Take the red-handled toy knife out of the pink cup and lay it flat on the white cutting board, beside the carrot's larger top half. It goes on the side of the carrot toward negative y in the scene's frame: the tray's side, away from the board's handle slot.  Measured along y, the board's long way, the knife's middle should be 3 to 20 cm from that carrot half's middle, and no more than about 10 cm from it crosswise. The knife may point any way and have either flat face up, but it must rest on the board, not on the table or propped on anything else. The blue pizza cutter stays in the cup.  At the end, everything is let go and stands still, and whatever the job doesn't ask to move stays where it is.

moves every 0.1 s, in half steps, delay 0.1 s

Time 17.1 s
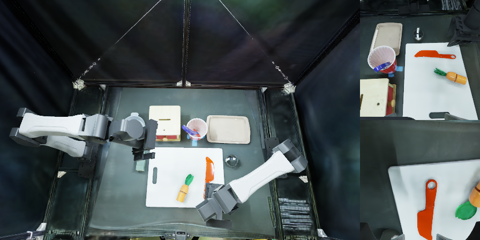C568 R539737272500600508400500510049 L476700304571570497495501400074

done
